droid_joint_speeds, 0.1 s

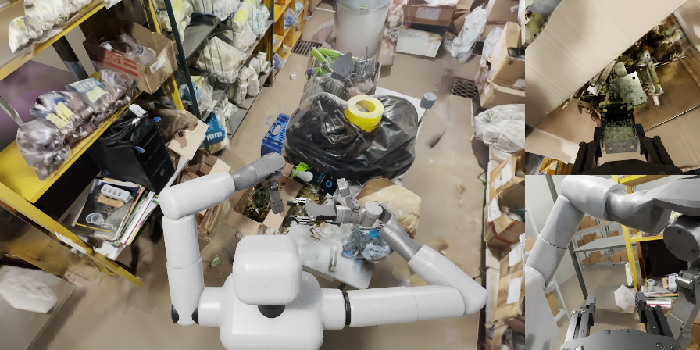R joints 97 86 -100 -126 101 0 51, 275 -62 345, -2 99 15, 99 4 -17, 48. L joints -136 3 133 -84 -33 -7 -64, 477 30 154, 28 10 -95, -39 92 -2, 40. Camera -159 11 1185, 56 2 -83, 1 -100 -1

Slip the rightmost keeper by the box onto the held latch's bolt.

[0.00, 0.00, 0.00, 0.00, 0.00, 0.00, 0.00, 0.33, 0.04, -0.03, 0.01, -0.05, 0.03, 0.09, 0.07, 1.00]
